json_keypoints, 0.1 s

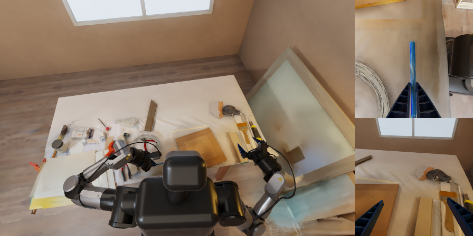R 341 -415 188, 90 35 -27, 37 -93 3, 101. L 267 144 57, 9 -49 -87, -98 -17 0, 8. Camera -154 -12 1177, 57 0 -82, -2 -100 -2
{"right": {"points": [233.8, -456.9, 220.2, 319.0, -358.5, 186.9, 364.0, -470.7, 189.9]}, "left": {"points": [256.7, 203.5, 161.0, 253.8, 141.8, 57.2, 281.0, 146.6, 57.3]}}

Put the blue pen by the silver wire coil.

{"left": {"points": [257.5, 203.4, 160.1, 258.4, 142.4, 56.3, 278.1, 145.8, 56.4]}}
